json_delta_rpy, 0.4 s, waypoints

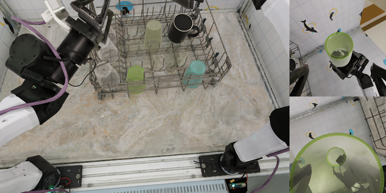R 374 -84 433, 28 94 -17, -35 -7 -94, 80. L 312 49 410, 71 -63 31, -48 -11 87, 95. Camera -48 -4 686, 44 -4 -90, -8 -100 0

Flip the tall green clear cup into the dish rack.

{"right": {"position": {"x": 4.8, "y": 0.3, "z": -6.3}, "rotation": {"roll": -0.7, "pitch": 0.9, "yaw": -0.2}, "grip": 0.63}, "left": {"position": {"x": 0.5, "y": -1.4, "z": -3.2}, "rotation": {"roll": 0.7, "pitch": 0.3, "yaw": 0.0}, "grip": 1.00}}
